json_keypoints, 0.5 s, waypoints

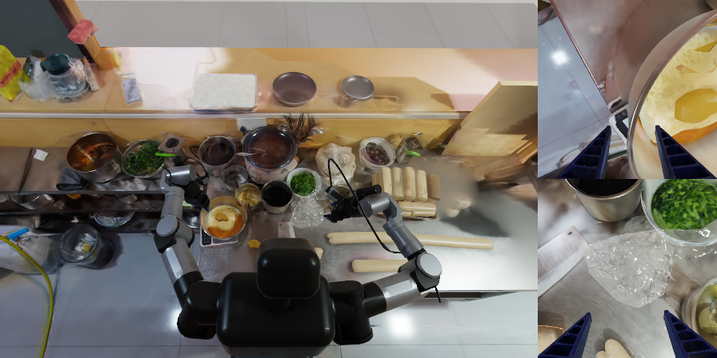R 430 -261 171, 31 47 -83, 81 -59 -4, 69. L 463 318 95, -8 -23 -97, -33 -91 24, 43. Camera -88 37 1372, 49 -2 -87, 0 -100 2
{"right": {"points": [393.2, -317.4, 270.5, 393.9, -234.7, 172.9, 465.7, -286.6, 169.8]}, "left": {"points": [472.7, 345.8, 211.1, 452.6, 289.4, 102.4, 473.6, 346.8, 87.0]}}

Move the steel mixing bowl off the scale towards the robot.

{"right": {"points": [393.2, -317.1, 270.7, 393.7, -234.4, 173.0, 465.9, -286.6, 169.9]}, "left": {"points": [469.8, 343.6, 195.8, 456.9, 306.7, 81.9, 463.5, 324.9, 77.0]}}
